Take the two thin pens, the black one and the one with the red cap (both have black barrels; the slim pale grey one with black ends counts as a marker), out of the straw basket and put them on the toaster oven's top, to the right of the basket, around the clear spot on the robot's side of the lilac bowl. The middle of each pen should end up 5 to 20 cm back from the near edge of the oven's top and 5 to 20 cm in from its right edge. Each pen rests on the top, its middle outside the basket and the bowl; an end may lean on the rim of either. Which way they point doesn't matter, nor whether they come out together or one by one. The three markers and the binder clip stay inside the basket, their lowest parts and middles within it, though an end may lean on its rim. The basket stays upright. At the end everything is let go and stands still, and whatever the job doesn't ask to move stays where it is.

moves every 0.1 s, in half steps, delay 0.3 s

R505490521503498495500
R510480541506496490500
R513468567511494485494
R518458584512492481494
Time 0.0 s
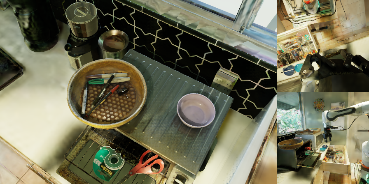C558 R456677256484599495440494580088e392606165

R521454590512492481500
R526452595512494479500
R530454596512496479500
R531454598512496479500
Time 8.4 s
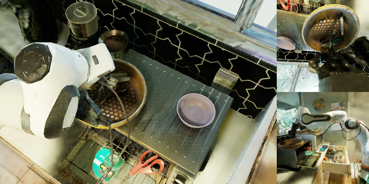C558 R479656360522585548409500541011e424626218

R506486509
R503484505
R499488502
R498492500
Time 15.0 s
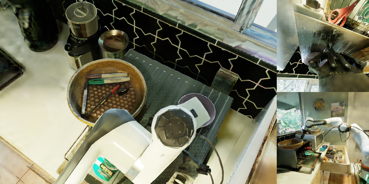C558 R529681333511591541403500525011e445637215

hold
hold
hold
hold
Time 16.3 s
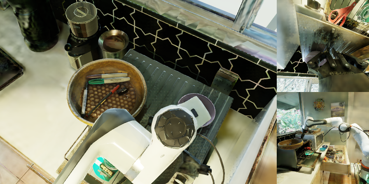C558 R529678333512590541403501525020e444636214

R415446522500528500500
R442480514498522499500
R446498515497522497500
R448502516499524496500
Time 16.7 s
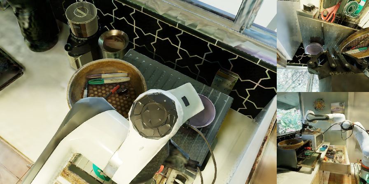C558 R520659334515589544406499534020e439630212

R440502524499526494500
R451500518499522494500
R445500521501522494500
R443500521501524494500
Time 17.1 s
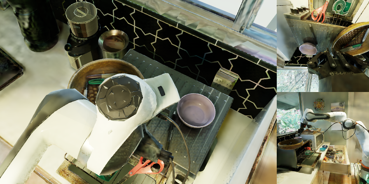C558 R509658338516589542409498540020e433626212

R436502525501526494500
R451502520501522494500
R448502522501522494500
R450504522501522494500
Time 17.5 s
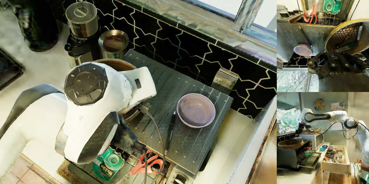C558 R499659343519589541412498547020e429624212

R450504524503522493500
R454504525503520493500
R471500515503518493500
R482498510503516493500
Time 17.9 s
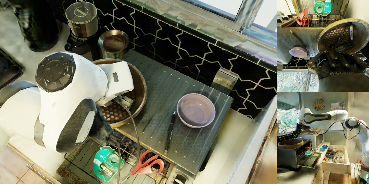C558 R488660347522590538415498553020e425623213

R488498509503514493500
R488498509503514493500
R488498509503512493500
R488496509503512493500
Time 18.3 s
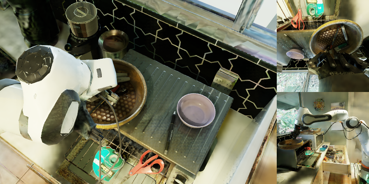C558 R482662350525590537418498558020e422623215

R492496508503512493500
R492496508503512493500
R492498508503512495500
R495498505501510496500
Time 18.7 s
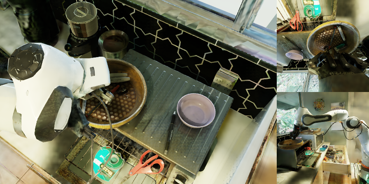C558 R478662352526589537420499560020e421623215

R501496504501510496500
R507496503501508494500
R508496500501508494500
R508496500501508494500
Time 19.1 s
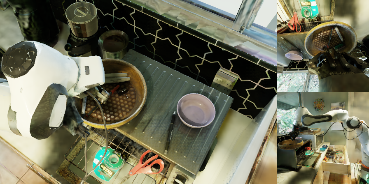C558 R476662353526589536421498561020e420623216

R508496500501508496500
R504496501501506496500
R504496501
R502496501
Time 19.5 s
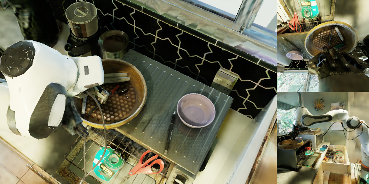C558 R476662353528589536422499562020e420623216

R502496501
hold
hold
hold
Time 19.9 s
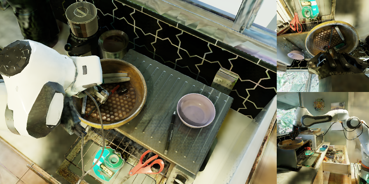C558 R477662353530589535423500564020e420623216

hold
hold
hold
hold
R497524503
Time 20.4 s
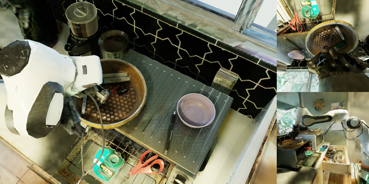C558 R477662353530588536423500564020e420623216

R491546506
R490572509
R487590507
R493586506
R497578505
R500556502
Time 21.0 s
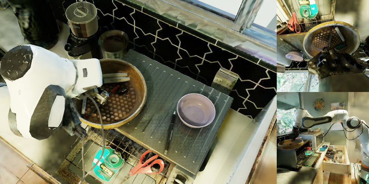C558 R476667354530588536423500564020e420623216

R500538500
R500524500
R500514500
R500510500500500500479
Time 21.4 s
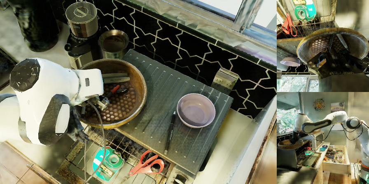C558 R476677355530588536423500564020e420623216

R500510500500500500479
R500510500500500500482
R500508500500500500491
R500508498500500500493
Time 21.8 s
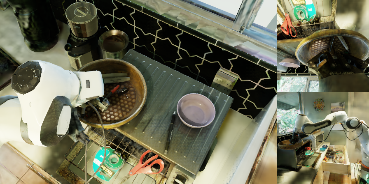C558 R476678355530588536423500564013e420623216

R500508498500500500493
R499508496500500500493
R497508497
R497508495
